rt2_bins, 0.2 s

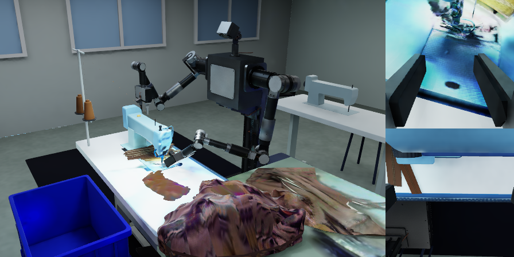R 399 -423 207, 1 2 -100, 0 -100 -2, 82. L 487 22 18, 20 -75 -63, -96 -26 0, 33. Camera 1343 1538 869, -53 -78 -34, -83 56 0

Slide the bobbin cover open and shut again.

0 128 128 128 128 128 128 1 128 129 129 126 128 130 157
